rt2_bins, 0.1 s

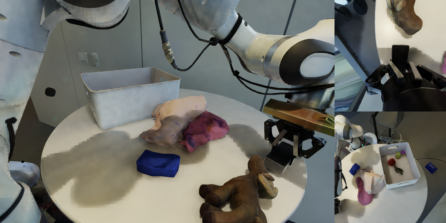R 417 -537 31, -1 0 -100, 48 88 0, 45. Camera -61 -360 353, 83 33 -44, 38 -92 3

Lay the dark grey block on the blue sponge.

0 126 138 145 128 127 120 241
